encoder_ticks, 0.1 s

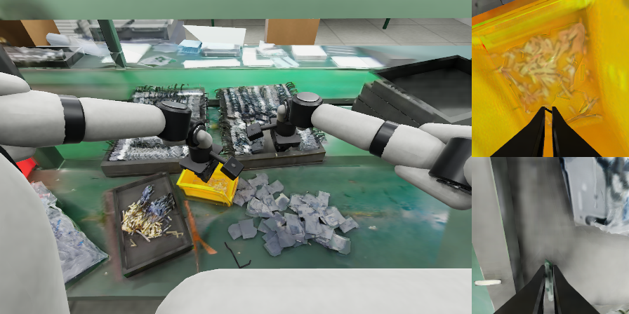R joints -44 22 -52 -85 -36 38 -77, 584 -75 31, 10 2 -100, 99 12 10, 7. L joints -66 46 -82 -99 -11 16 -61, 466 143 37, 0 0 -100, -86 50 0, 6. Torso joints 559. Base. Camera 64 62 535, 70 0 -72, 0 -100 0
1550,2294,1458,1086,1637,2475,1174,7,1298,2569,1110,924,1918,2231,1350,6,559,0,0,2048

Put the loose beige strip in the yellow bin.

1550,2294,1458,1087,1636,2475,1175,20,1298,2569,1110,924,1918,2231,1350,21,559,0,0,2048
